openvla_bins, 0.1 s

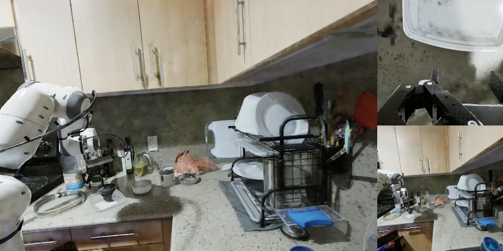R -547 358 1091, 9 99 12, -68 15 -72, 67. Camera 481, -7 -99 -11

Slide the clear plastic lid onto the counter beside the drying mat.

128 128 128 128 128 128 197
